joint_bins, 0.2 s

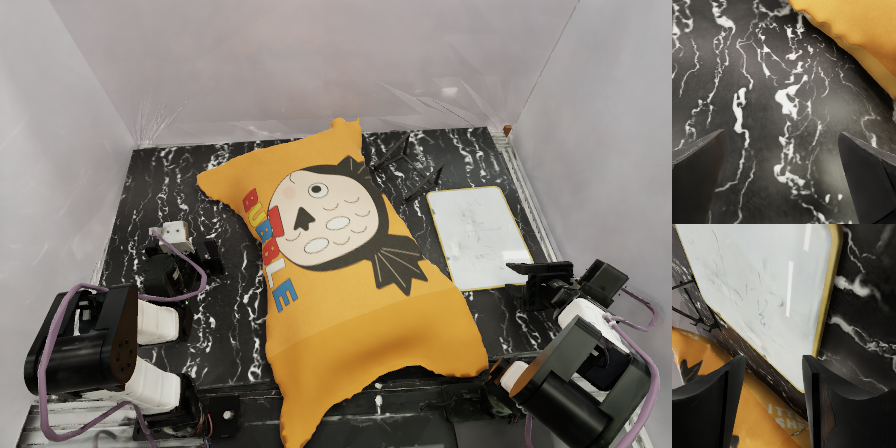R joints -48 68 23 -9 -31 52, 246 -407 56, 72 -3 -69, -69 -4 -72, 48. L joints 5 90 13 60 4 -3, 353 322 52, 96 2 -30, 4 -100 7, 89. Camera -102 18 841, 55 -3 -84, -5 -100 0

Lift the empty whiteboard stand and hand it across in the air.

127 112 139 107 123 114 139 128 128 128 128 128 128 255
